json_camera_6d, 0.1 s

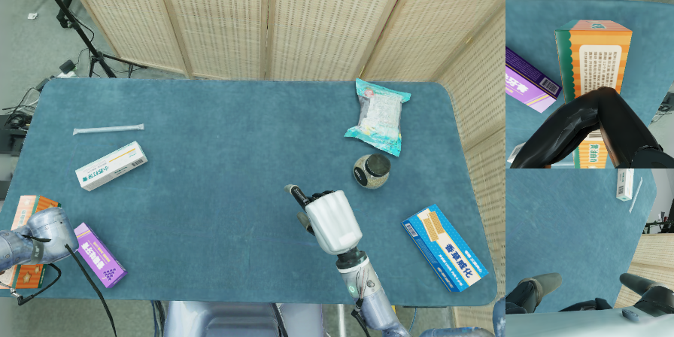R 85 73 607, -55 -15 82, -42 -80 -43, 62, tips -8 89 121, -24 144 137, -25 77 86, -40 78 73, -56 70 69. L -564 197 719, 0 12 99, -100 1 0, 46, tips 8 88 119, 26 130 143, 32 71 98, 44 75 81, 57 70 67. Camera 850, 0 -35 -94
{"right": {"position": [0.085, 0.073, 0.607], "rotation": [-0.718, 0.585, -0.377, -0.423, -0.797, -0.432], "gripper": 0.062, "thumb": [-0.008, 0.089, 0.121], "index": [-0.024, 0.144, 0.137], "middle": [-0.025, 0.077, 0.086], "ring": [-0.040, 0.078, 0.073], "little": [-0.056, 0.070, 0.069]}, "left": {"position": [-0.564, 0.197, 0.719], "rotation": [0.012, 0.992, -0.123, -1.000, 0.012, -0.001], "gripper": 0.046, "thumb": [0.008, 0.088, 0.119], "index": [0.026, 0.130, 0.143], "middle": [0.032, 0.071, 0.098], "ring": [0.044, 0.075, 0.081], "little": [0.057, 0.070, 0.067]}}

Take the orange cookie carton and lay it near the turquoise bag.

{"right": {"position": [0.032, 0.081, 0.611], "rotation": [-0.705, 0.582, -0.405, -0.409, -0.801, -0.438], "gripper": 0.068, "thumb": [-0.007, 0.090, 0.121], "index": [-0.024, 0.143, 0.137], "middle": [-0.025, 0.077, 0.086], "ring": [-0.040, 0.078, 0.073], "little": [-0.056, 0.070, 0.069]}, "left": {"position": [-0.540, 0.175, 0.684], "rotation": [-0.033, 0.991, -0.129, -0.998, -0.026, 0.054], "gripper": 0.000, "thumb": [0.008, 0.088, 0.119], "index": [0.026, 0.130, 0.143], "middle": [0.032, 0.071, 0.098], "ring": [0.044, 0.075, 0.081], "little": [0.057, 0.070, 0.067]}}
